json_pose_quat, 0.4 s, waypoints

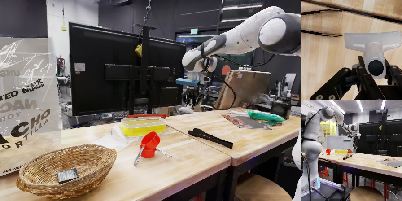R 598 -160 120, 2 3 -100, 99 15 2, 32. Camera -22 603 334, 79 -59 -18, -59 -80 6
{"arm": {"position": [0.598, -0.160, 0.120], "rotation": [0.004, -0.652, -0.758, -0.018], "gripper": 0.032}}

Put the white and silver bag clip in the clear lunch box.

{"arm": {"position": [0.628, -0.040, 0.159], "rotation": [0.002, -0.416, -0.909, 0.003], "gripper": 0.000}}
